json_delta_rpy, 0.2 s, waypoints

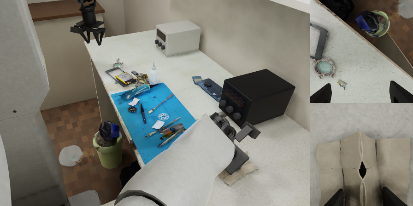R 563 -296 12, 50 5 -86, 9 -100 0, 39. L 345 455 130, 2 0 -100, -63 78 -1, 59. Camera 170 -606 583, 33 72 -61, 91 -41 0

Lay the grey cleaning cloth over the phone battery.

{"right": {"position": {"x": -5.9, "y": -1.5, "z": -8.5}, "rotation": {"roll": -0.4, "pitch": 1.3, "yaw": 0.0}, "grip": 0.00}, "left": {"position": {"x": 0.0, "y": -0.1, "z": 0.0}, "grip": 0.67}}
